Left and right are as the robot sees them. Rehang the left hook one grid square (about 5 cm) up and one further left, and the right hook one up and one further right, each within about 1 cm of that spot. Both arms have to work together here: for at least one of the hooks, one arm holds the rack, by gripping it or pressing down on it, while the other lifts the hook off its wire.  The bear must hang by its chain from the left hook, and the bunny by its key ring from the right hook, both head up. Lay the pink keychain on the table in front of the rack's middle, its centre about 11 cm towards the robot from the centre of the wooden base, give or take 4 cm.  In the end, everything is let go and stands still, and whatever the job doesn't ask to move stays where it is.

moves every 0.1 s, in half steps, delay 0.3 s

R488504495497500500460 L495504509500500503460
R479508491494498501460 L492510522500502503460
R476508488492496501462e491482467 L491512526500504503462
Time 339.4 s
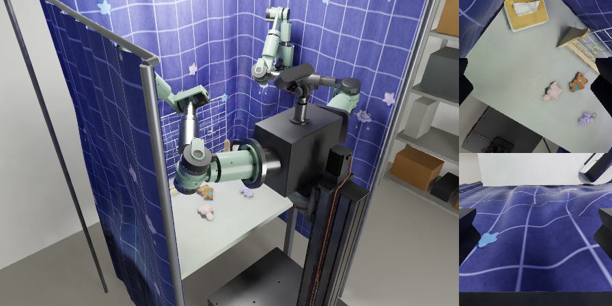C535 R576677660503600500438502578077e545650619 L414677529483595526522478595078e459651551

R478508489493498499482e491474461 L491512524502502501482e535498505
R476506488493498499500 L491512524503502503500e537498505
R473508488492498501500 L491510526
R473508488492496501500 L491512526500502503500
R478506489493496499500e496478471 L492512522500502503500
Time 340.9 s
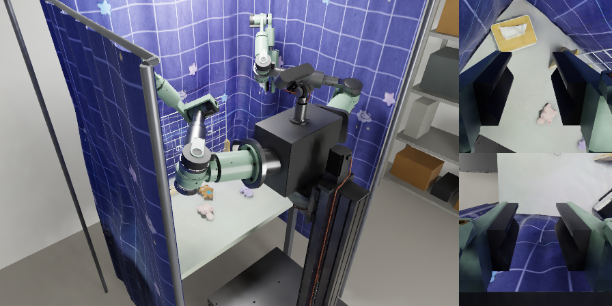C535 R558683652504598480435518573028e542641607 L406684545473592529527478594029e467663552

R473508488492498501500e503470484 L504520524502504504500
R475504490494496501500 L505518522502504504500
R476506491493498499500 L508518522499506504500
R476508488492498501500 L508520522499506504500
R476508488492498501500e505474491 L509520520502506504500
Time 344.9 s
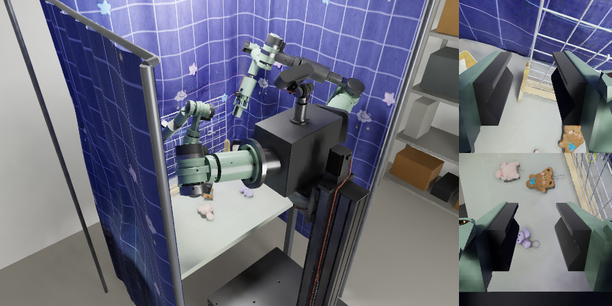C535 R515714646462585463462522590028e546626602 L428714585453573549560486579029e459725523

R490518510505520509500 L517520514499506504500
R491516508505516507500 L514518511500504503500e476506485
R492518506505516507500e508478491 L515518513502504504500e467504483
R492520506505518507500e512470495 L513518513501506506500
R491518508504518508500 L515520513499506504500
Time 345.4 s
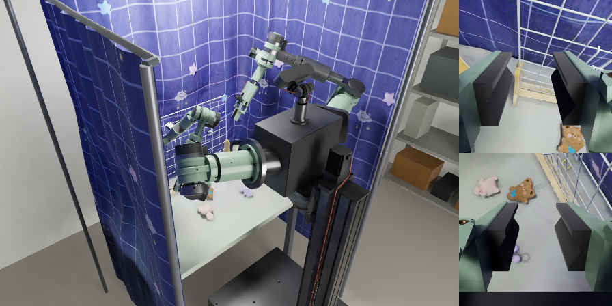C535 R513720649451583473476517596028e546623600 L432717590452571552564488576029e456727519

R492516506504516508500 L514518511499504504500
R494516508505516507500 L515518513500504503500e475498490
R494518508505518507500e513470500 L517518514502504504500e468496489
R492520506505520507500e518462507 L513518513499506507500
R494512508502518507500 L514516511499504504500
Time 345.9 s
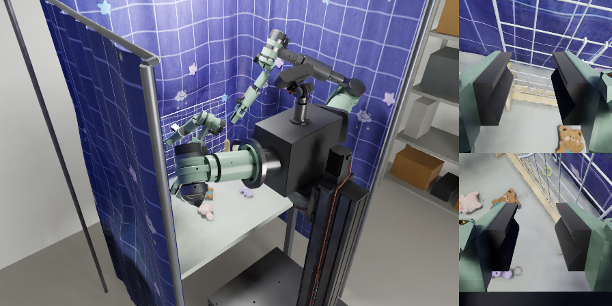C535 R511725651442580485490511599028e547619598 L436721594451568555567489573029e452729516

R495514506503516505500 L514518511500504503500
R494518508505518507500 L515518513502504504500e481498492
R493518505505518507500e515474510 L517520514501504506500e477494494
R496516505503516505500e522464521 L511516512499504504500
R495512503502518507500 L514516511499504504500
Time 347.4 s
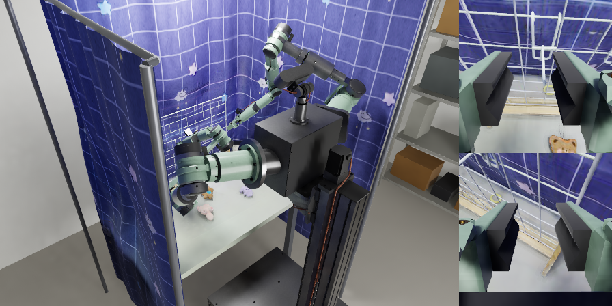C535 R507737657432570524535502594028e551611599 L447732606449559563576496565029e444729512

R502510501503518503500e502496504
R502510504503518503500
R502510501503516503500 L500502497
R500506497502510501500e501498506 L500504497e485490503
R501506498502510501500e504494514 Le482488503
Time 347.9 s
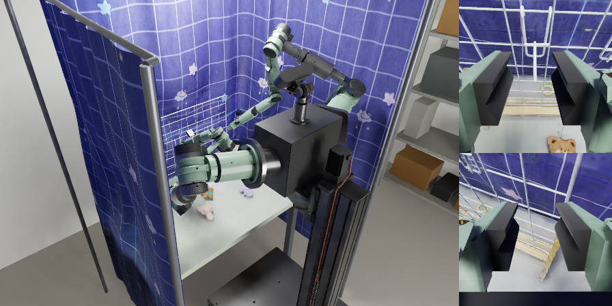C535 R507738659434566535548501588028e551611600 L449733607449558564577497564029e443728513

R503506500500514503500
R503506500504512501500
R501506498504510501500
R501506496502510501500e503496515
R503506497502510501500e508490528
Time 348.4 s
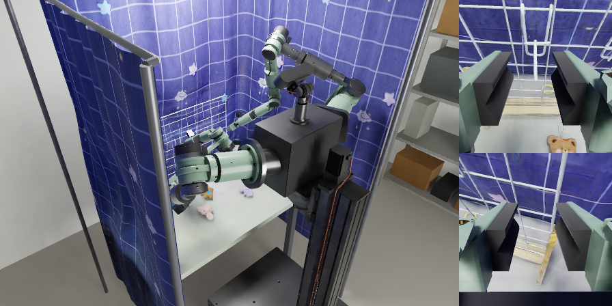C535 R508740660437564545558500582028e550613598 L449734607450558564577497564029e441726513

R503504500499510502500 Le485488503
R503504500500506500500 Le483488504
R501504498502508501500
R501504498502510501500e501502508
R500506497502508501500e502498520
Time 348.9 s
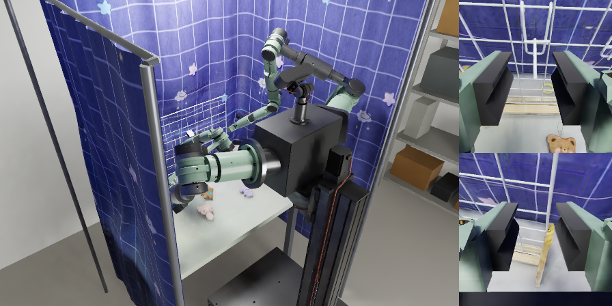C535 R508741661441562551565499576028e549614598 L449734607450559563577497564029e440725514

R502504501502510501500
R504504501503510500500
R503506497502508501500e498504509
R500504497502508501500e502502523
R501504498499508502500 Le487490503
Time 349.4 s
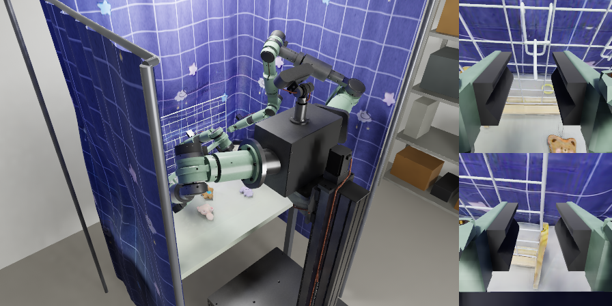C535 R509743661445561557571498570028e548615598 L449734607450559563577497564029e439725514

Le487490503
hold
hold
hold
hold
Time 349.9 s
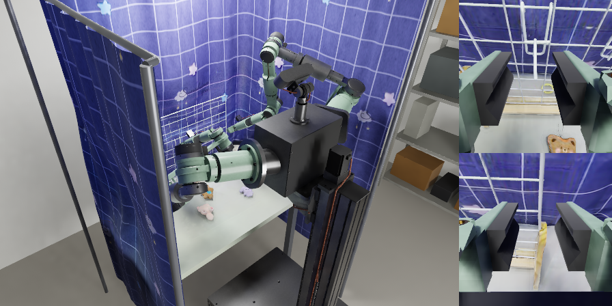C535 R509743661448560561575498567028e548616599 L449734607450559563577497564029e438724514

R495504506 L494508508497502497500
R490510515 L490516515494502495500
R489512517501498498500 L487516515494500495500
R490512515e506508543 L490516515494502495500
R489510514e506506549 L491514514494502495500
R491510514 L493514512495500496500
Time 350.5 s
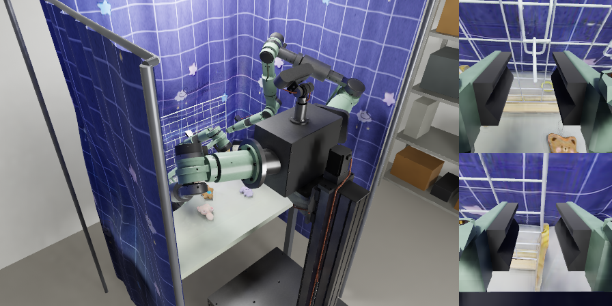C535 R507745662447560560574498567028e548617601 L448736609452561562577497563029e437723514

R491508511 L493512512495500496500
R492508509 L492510509
R494508508e504508529 L494508508
R494510508e505508532 L495510506
R495508509 L495508506
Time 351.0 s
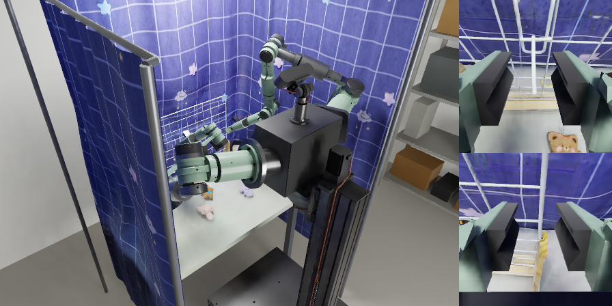C535 R505747666447560560574497567028e548619608 L445740612454566560578497563029e436722515

R495506506 L495506506
R495506506 L495506506
R496506505 L496506505
R496506505e505506519 L497506503
R496504505e505506522 L497506503
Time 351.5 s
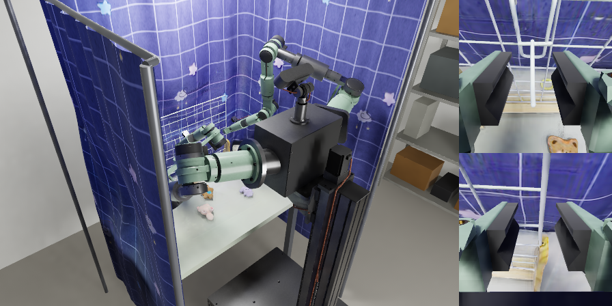C535 R503749668447560560574497567028e549621612 L444741614455566560578497563029e435722515

R497504503 L497504503
R496504502 L497504503
R497504503 L497504503
R497502503 L497504503
R497502503 L497502503
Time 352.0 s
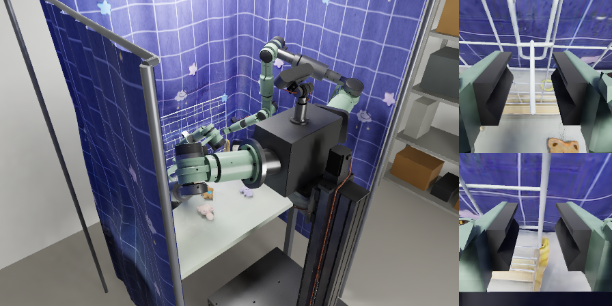C535 R502750669448560560574497567028e549622615 L443742615455566560578497563029e435722515

R497502503e503504515 L497504503
R497504503e503504515 L497504503
R497504503 L499504502
R499502502 L499502502
R499502502 L497502503
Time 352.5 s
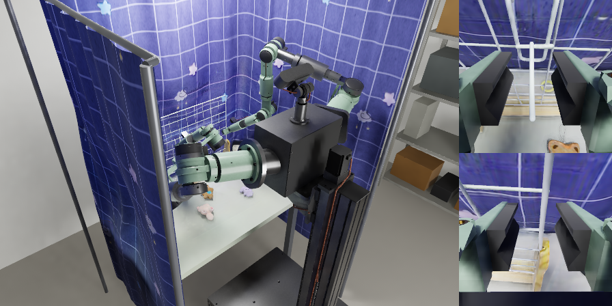C535 R502751670448560560574497567028e550622616 L443743616455566560578497563029e435722514

R497504503 L497504503
R497504503 L499504502
hold
R498500499500500500472 L500502500500500500471
R500500500500500500472 L500500500500500500471
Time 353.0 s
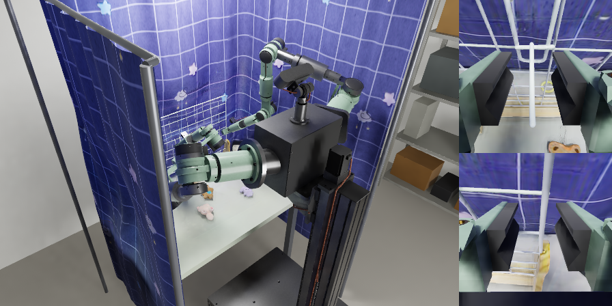C535 R501752671447560560574497567028e550623617 L442744617455566560578497563029e435722514

R500500500500500500482 L500500500500500500481
R498500499500500500495
R500500500500500500495
R500500500500498500495
hold
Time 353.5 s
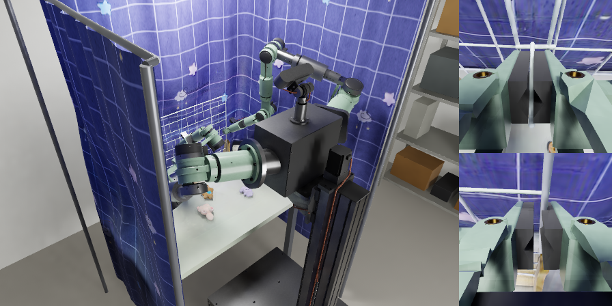C535 R501752671447560560574498567005e550624618 L442744617455566560578497563003e435722514

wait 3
L500490500
L500480500
L501478496
L502480494
L509486486497500500498
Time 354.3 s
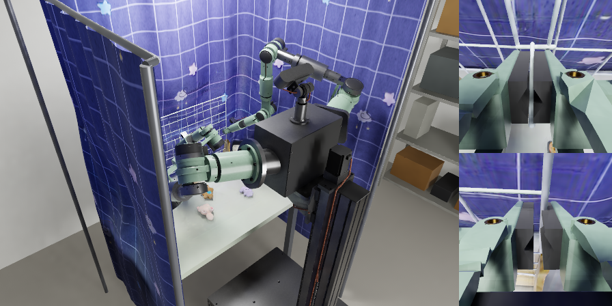C535 R501752671447560560574498567005e550624618 L442744616454566559578497563003e435722514

L512490479
L509496486
L491486482497502497498
L479472475495502496498
L468462473495500496498
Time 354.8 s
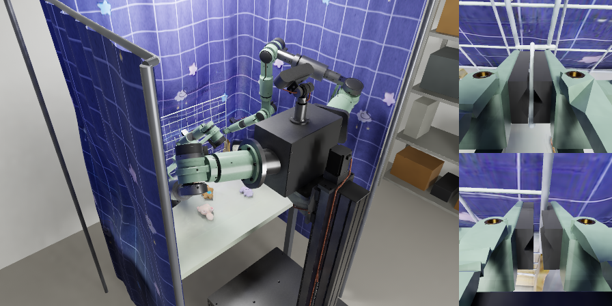C535 R501752671447560560574498567005e550624618 L443739613454567559578498563003e434720516

L465462474
L462460474497498497498e483492496
L462462474
L480478486
L494494498
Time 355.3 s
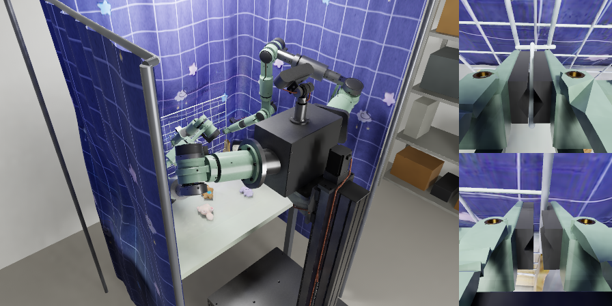C535 R501752671447560560574498567005e550624618 L437732607457570556578498562003e430718515

hold
hold
L495498506498500499498
L491496511
L491494511500502497498
L495496506
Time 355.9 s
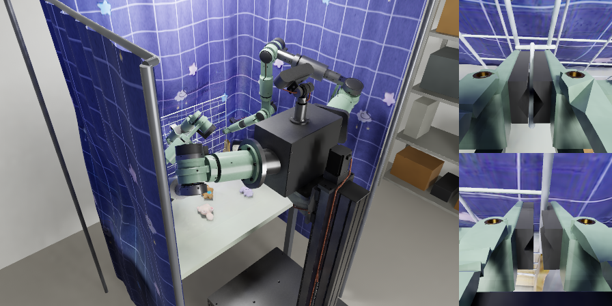C535 R501752671447560560574498567005e550624618 L433728605457571555578498563003e428717515

L495500506
L494502508
L492502509
L494502508
L499504504
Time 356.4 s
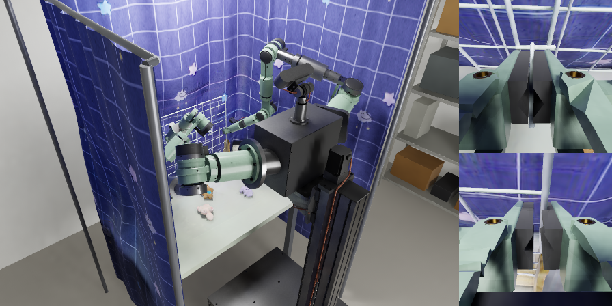C535 R501752671447560560574498567005e550624618 L432728607459572556578497562003e427715515

L500506503
L502506501
L500506500
L500506500
L502506501
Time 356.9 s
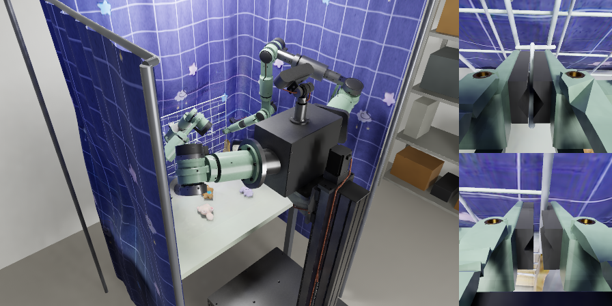C535 R501752671447560560574498567005e550624618 L431728608459572556578497562003e427715515

L500504500
L500504500
L500504500
L501504498
L501504498
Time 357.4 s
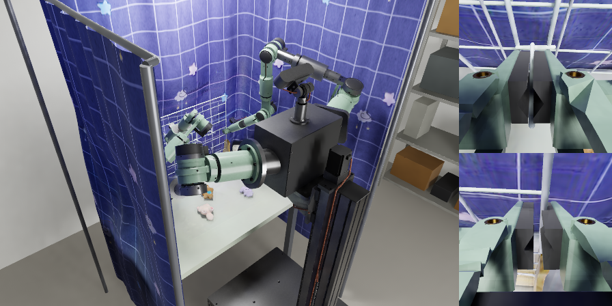C535 R501752671447560560574498567005e550624618 L431730608459572556579497562003e427716515

L500506500
L500506500
L500506500
L500504500
L501504498e510508500
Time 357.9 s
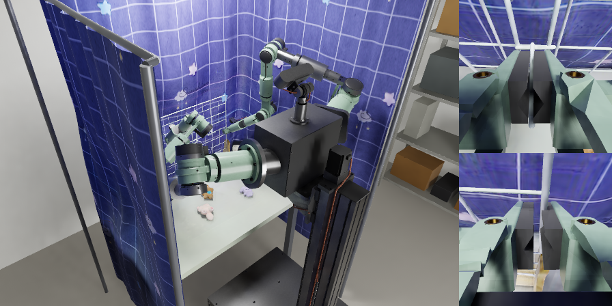C535 R501752671447560560574498567005e550624618 L431731608459572556579497562003e427717514

Le510506500
hold
hold
hold
R500500500500500500525 L500500500500500500528
